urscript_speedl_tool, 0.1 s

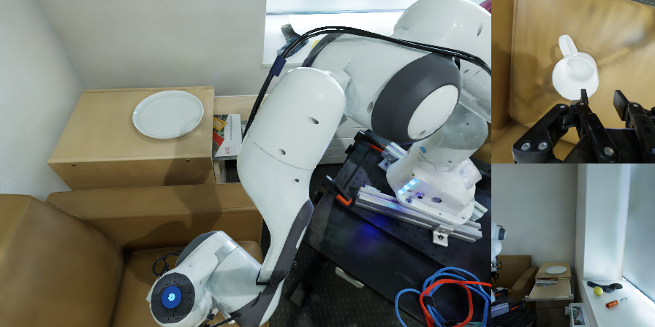R -111 785 114, -1 100 10, 31 9 -95, 40. Camera 761, 0 80 60, 100 0 0

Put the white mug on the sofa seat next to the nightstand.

speedl(in_tool([0.000, 0.000, 0.000, -0.02, -0.03, 0.01]), a=5)
rq_move(140)
